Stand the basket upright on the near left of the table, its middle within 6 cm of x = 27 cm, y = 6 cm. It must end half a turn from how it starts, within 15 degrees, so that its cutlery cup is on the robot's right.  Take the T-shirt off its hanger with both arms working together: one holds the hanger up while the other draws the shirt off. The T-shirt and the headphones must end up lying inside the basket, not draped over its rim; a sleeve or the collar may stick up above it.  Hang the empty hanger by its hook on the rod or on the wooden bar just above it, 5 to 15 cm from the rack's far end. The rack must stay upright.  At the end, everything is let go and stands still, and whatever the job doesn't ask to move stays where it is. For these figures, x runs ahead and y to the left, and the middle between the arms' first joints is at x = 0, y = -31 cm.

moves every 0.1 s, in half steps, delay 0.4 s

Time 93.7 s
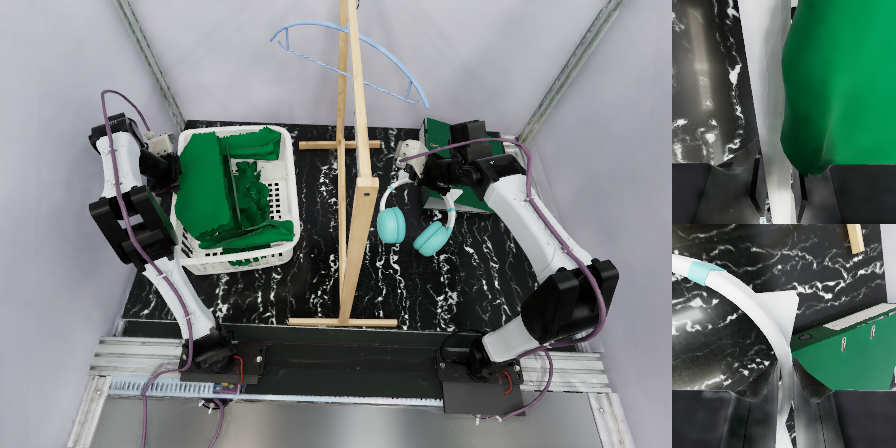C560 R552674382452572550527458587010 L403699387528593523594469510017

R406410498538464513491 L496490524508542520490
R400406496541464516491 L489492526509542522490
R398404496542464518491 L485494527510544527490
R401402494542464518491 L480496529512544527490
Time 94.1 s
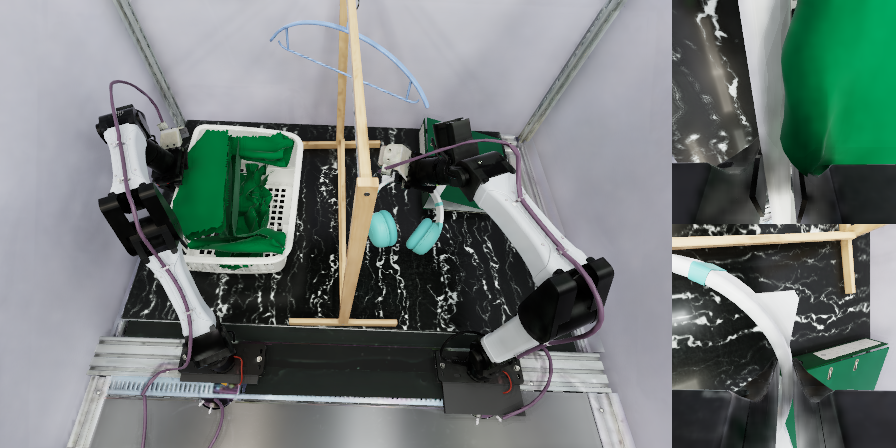C560 R541670381445570547513452587010 L405698391530593519595471493017

R399400494544464519491 L482500530512544527490
R397398493544464521491 L483502532514546528490
R398396491546466521491 L483504532512544527490
R396394491545466523491 L486506535515546526490
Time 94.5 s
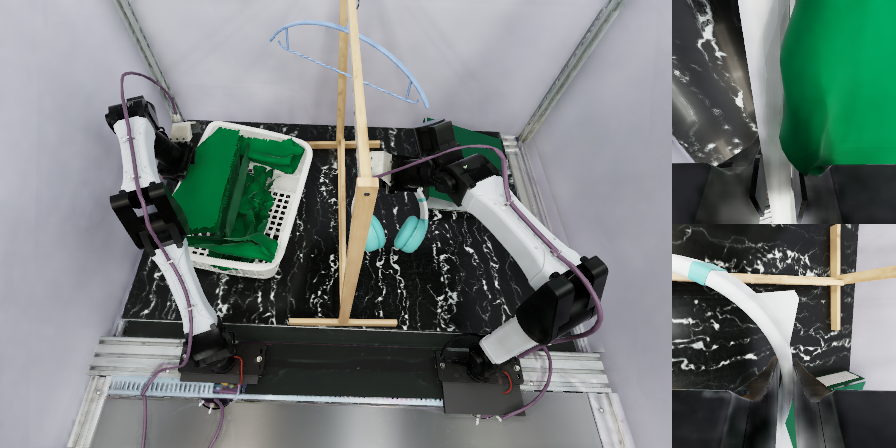C560 R528666379437565544501444583010 L407697394528595517595476478017

R396390489547466524491 L487506540516546527490
R398388489547466524491 L489506539517546525490
R398384489547466524491 L487506540516540522490
R399382487546464526491 L487506540516536520490
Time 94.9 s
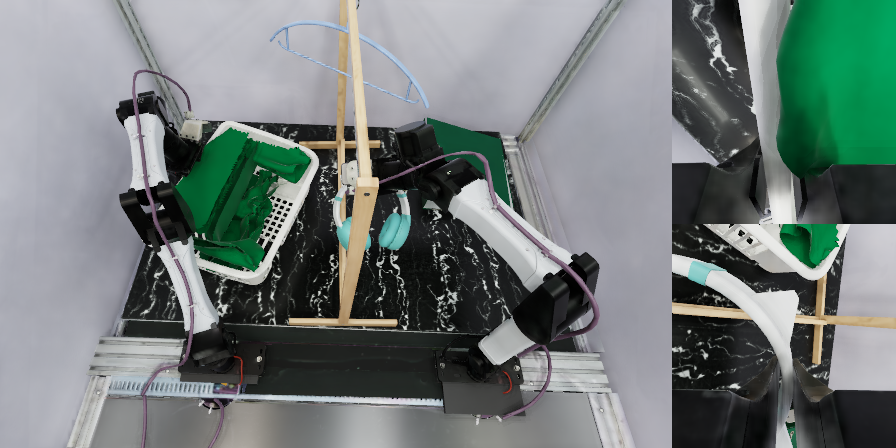C560 R514663376430558540490436576010 L407698398522596515591485462017

R399380486546466526491 L483506539515532518490
R401380482546464526491 L480504535516526516490
R399380479546464526491 L476502534516522516490
R404380479546464528491 L472502533516520516490
